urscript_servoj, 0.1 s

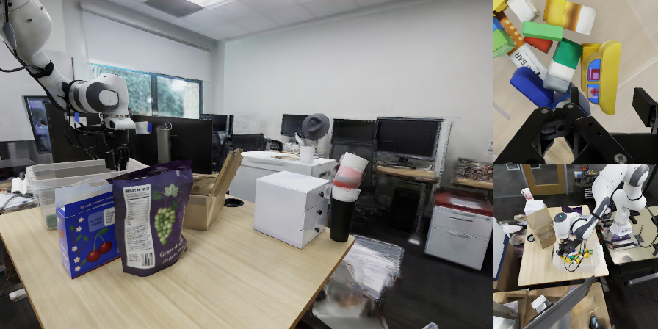R joints 41 21 -16 -113 8 133 72, 551 267 110, -1 0 -100, 78 63 -1, 60. Camera 126 -591 351, 80 56 -21, 58 -82 4
servoj([0.7102, 0.3719, -0.2745, -1.9637, 0.1423, 2.3284, 1.2606])
rq_move(83)

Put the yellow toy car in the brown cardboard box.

servoj([0.7049, 0.4181, -0.2644, -1.9768, 0.1620, 2.3912, 1.2383])
rq_move(85)
